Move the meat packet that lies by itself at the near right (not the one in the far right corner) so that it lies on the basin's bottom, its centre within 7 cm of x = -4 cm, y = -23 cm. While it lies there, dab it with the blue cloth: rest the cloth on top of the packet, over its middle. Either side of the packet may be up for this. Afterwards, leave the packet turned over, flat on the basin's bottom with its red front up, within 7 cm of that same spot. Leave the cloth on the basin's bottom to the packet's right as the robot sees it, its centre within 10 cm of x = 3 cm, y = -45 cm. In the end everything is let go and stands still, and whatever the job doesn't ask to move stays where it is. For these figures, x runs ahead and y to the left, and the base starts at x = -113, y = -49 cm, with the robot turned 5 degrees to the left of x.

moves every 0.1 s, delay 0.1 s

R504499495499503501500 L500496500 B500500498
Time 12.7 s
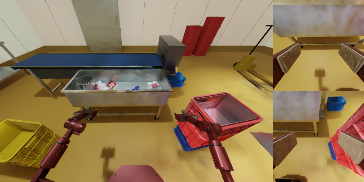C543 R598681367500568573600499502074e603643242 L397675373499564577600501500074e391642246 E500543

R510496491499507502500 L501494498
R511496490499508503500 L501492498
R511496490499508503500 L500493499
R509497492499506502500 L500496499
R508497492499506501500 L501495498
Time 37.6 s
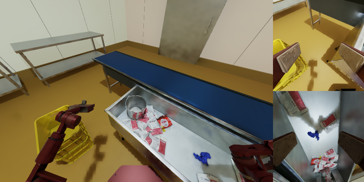C543 R671651272486598489425482437074e623621274 L403655371499564576600501501074e396638250 E500543

hold
R497506498499498500500
R495511497498496501500
R495512497498496502500
R495512497498496501500e489502502
R494513497498496501500e487502503
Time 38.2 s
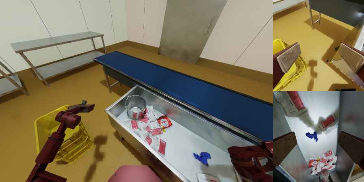C543 R670656270485598485429479433074e621622273 L403655371499564576600501501074e396638250 E500543

R494513497498496502500
R495512497498496501500
R495511497498496501500
R495511497498496501500
R495512497498496501500
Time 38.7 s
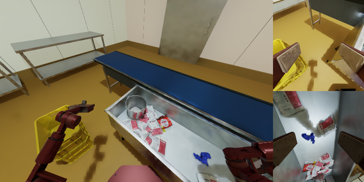C543 R667662268484597480434475429074e616625272 L403655370499564576600501501074e396638250 E500543

R495513497498496502500
R495513497498496502500
R495512497498496501500
R494512497498496501500
R494512497498496501500
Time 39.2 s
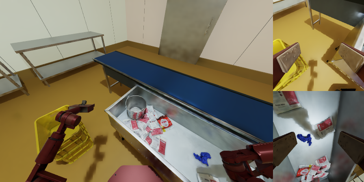C543 R664668267484596476440471426074e613627270 L403655370499564576600501501074e396638250 E500543

R495511497498496501500
R495511497498496502500
R495512497498496502500
R495513497498496501500
R495513496498496501500
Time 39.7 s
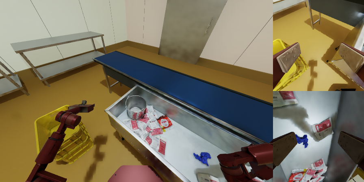C543 R662675265483594471447466422074e609629267 L403655370499564576600501501074e396638250 E500543

R495512496498496501500
R495512497498496501500
R495512497498496502500
R495511497498496501500
R495511497498496501500
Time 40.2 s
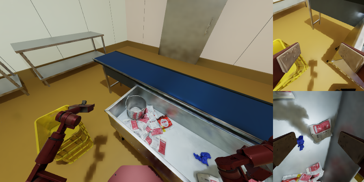C543 R659682263483593466453462420074e606631264 L403655370499564576600501501074e396638250 E500543

R495512497498496502500
R495512497498496501500
R494512497498496501500
R494513497498496501500
R495513497498496501500
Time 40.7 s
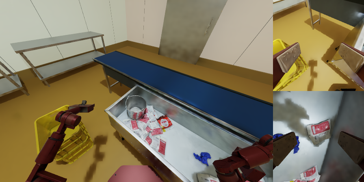C543 R656688261484591461461458418074e603632262 L403655370499564576600501501074e396638250 E500543

R495512497498496502500
R496510497498496501500
R496510497498497501500
R496509498498497501500
R497508498499497501500
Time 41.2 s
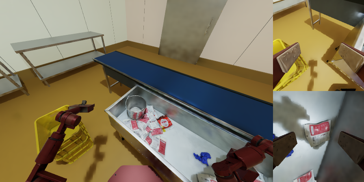C543 R654694260485589457468454417074e601634260 L403655370499564576600501501074e396638250 E500543

R497508498499498501500
R497507498499498501500
R497506498499498501500
R497505498
R498505499499498500500
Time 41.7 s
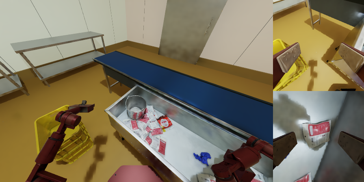C543 R652697259485588455471453417074e600634259 L403655370499564576600501501074e396638250 E500543

R498505499
R498504499499499500500
R498503499499499501500
R499503499
R499503499500499500500
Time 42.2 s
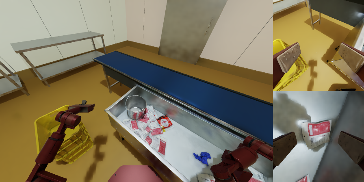C543 R651700259485587454474451417074e599634258 L403655370499564576600501501074e396638250 E500543

R499503499
R499503500499499500500
R499502500
R499502500500499501500
R499503499
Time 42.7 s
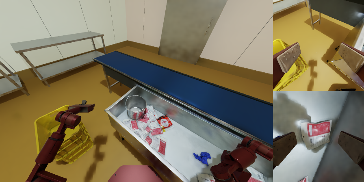C543 R651701258486587453475451417074e599635257 L403655370499564576600501501074e396638250 E500543

R499502499500499500500
R499502499
R499503500499499500500
R499503500
R499502499
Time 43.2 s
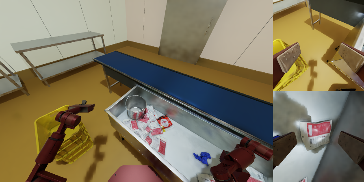C543 R650703258486587452477450417074e599635257 L403655370499564576600501501074e396638250 E500543

R499501499
hold
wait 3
R497506501499499501500
R495511501
R494511501499500500500
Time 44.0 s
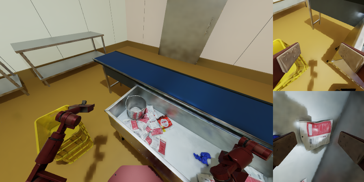C543 R649705258486586451478449417074e598635257 L403655370499564576600501501074e396638250 E500543

R493512502498500500500
R493512502
R495510501
R495511501499500501500
R495513501
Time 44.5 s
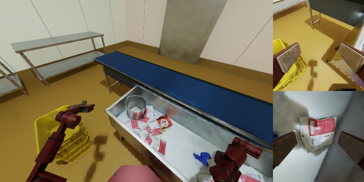C543 R646711259486585449478447418074e598635257 L403655370499564576600501501074e396638250 E500543

R496512501499500500500
R496511501
R496510501499500500500
R498507501
R499507500
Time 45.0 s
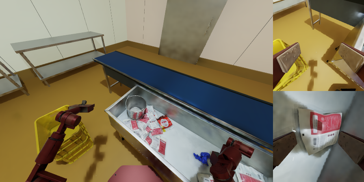C543 R643717260485584447479445419074e599635257 L403655370499564576600501501074e396638250 E500543

R500508500
R500507500
R500507500
R500507500
R500505500
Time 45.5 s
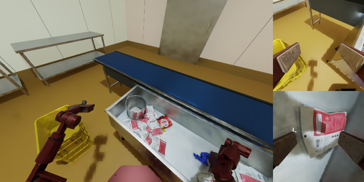C543 R643721260485584448479446419074e600634258 L403655370499564576600501501074e396638250 E500543

R500505500
R500503500
R500502500
R500504500
R501504500
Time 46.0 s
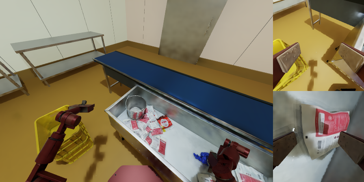C543 R643723260485584448479446419074e601634258 L403655370499564576600501501074e396638250 E500543

R500503500
R500503500
R500503500
R500502500
R500502500
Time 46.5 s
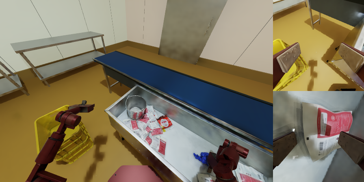C543 R643725260485584448479446419074e602634258 L403655370499564576600501501074e396638250 E500543

R500502500
R500502500
R501503499
R501503499
R500502500
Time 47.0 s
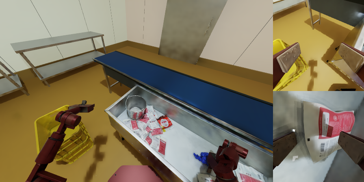C543 R643726260485584448479446419074e603634258 L403655370499564576600501501074e396638250 E500543

R500502500
R500503500
R500502500
hold
hold
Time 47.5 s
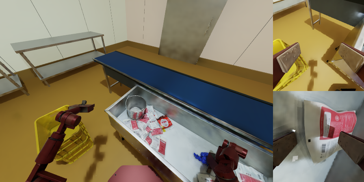C543 R643727260485584447479445419074e604634258 L403655370499564576600501501074e396638250 E500543

hold
hold
R500502500
R500503500
R500502499
hold
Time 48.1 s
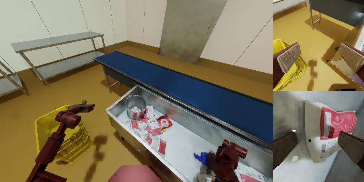C543 R643727260486584447478445419074e604634258 L402655370499564576600501501074e396638250 E500543

R500501498
hold
hold
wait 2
R499497499
R499495499
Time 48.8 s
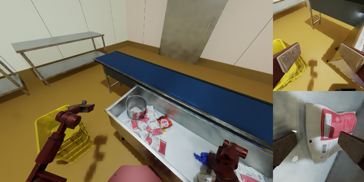C543 R642725266486584447479446419074e602633263 L400653375498564576600501502074e395637254 E500543

R498496495
R497498491
R496500489499501501500
R496500489499502501500
R498500495
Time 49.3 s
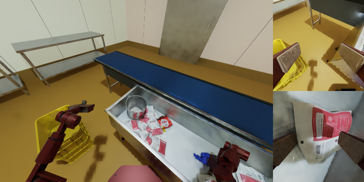C543 R641724261485583447477445420074e600634261 L400653375498564576600501502074e395637254 E500543

R499499495500505500500
R500498492499509500500
R500499492499508500500
R500499494499508501500
R499498494499508501500
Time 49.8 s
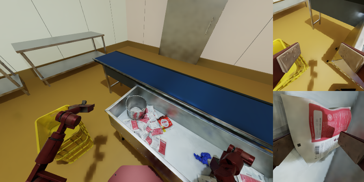C543 R640724258478583448468444424074e601634260 L400653375498564576600501502074e395637254 E500543

R500498494499508501500
R500499495499506501500
R500499495498505501500
R499499496498506501500
R500499496498505501500
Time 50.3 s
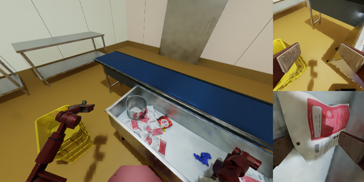C543 R640723256470581450459441430074e605634260 L400653375498564576600501502074e395637254 E500543

R499500496498504501500
R499499497499504501500
R500499497499504501500
R500500498
R499496496496505503500
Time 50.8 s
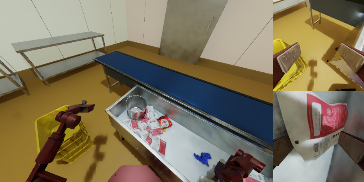C543 R639723254466579450456439434074e608634260 L400653375498564576600501502074e395637254 E500543

R499492492493510506500
R501494495496506504500
R501498499
hold
hold
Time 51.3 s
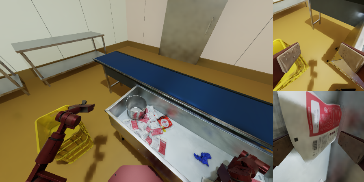C543 R640721252457574448453433442074e615632261 L400653375498564576600501502074e395637254 E500543

hold
R499494499498500501500
R498488498497500503500
R497486497496500503500
R499491498497500502500
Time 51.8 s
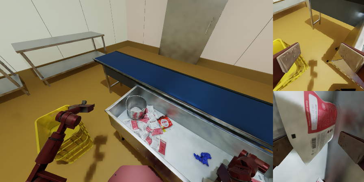C543 R638717251455570446455429445074e615632261 L400653375498564576600501502074e395637254 E500543

R498492497
R496489495499500501500
R495488495498500502500
R498493497
R496495495
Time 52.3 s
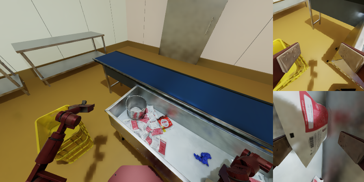C543 R637712249453568444457427447075e613632261 L400653375498564576600501502074e395637254 E500543

R493493492
R492493491
R496496495
R498499498500500500460
R498499498500500500460
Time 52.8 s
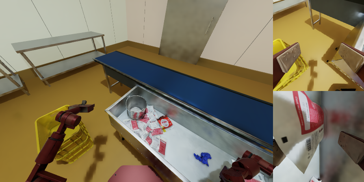C543 R635710246453568444457427447048e608634260 L400653375498564576600501502074e395637254 E500543

R498499498500500500460
R499499498500500500462
R499499497499500500484
R498499498499500500490
R498499498500500500491
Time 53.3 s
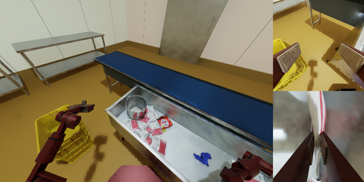C543 R634709246453568444457427447010e607634259 L400653375498564576600501502074e395637254 E500543

R499499498500500500491
hold
hold
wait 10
R501496503502499500492
R503491507503498500492
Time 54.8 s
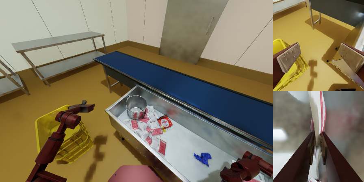C543 R634708245453568444457427447009e607634259 L400653375498564576600501502074e395637254 E500543

R504490508504497500492
R504490508504497501492
R503490508503498501492
R504489508504498500492
R504489508504497500492
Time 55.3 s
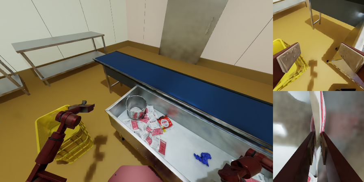C543 R636702249456572447460431440009e605634260 L400653375498564576600501502074e395637254 E500543

R503491507503498501492
R502492508504497501492
R503491509506496501492
R503490510506497501492
R502490509505497500492
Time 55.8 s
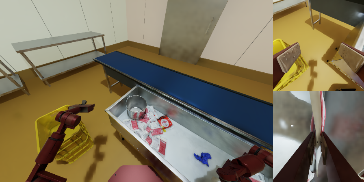C543 R637697254457576451464436432009e603634262 L400653375498564576600501502074e395637254 E500543

R502490509505496500492
R502492508504497501492
R500494509506496501492
R498494511509494501492
R497493512510494501492
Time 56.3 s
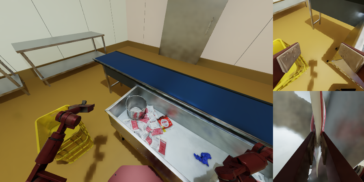C543 R638693259460581456471444423009e602633262 L400653375498564576600501502074e395637254 E500543

R498495508507496500492
R498496508507496501492
R497495511509494501492
R496494512510493501492
R496494512510493501492
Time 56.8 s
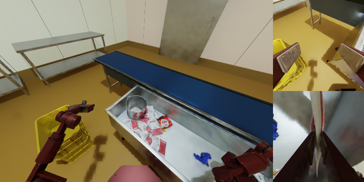C543 R636690265463586466480457412009e598634262 L400653375498564576600501502074e395637254 E500543

R496494512510493501492
R496494511510493501492
R496494512510494501492
R496494512511494501492
R496494512511493501492e498502494
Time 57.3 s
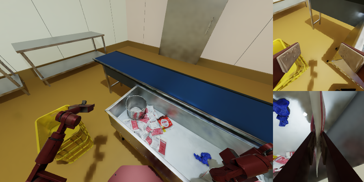C543 R634686271465591479492475403009e595634261 L400653375498564576600501502074e395637254 E500543

R496495512510493501492
R496495512510493501492
R496496511510493501492
R494499511510493501492
R492501512511493501492
